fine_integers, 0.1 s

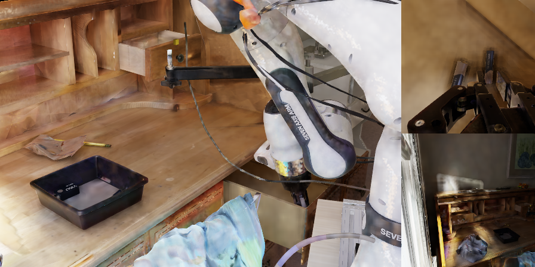R 164 -415 37, -17 -32 -93, -36 90 -24, 23. Camera 108 661 715, 26 -88 -40, -96 -28 0
16407,-41539,3675,5004,-28383,4200,2271

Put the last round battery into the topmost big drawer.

16772,-40845,5781,4978,-28341,4204,2291
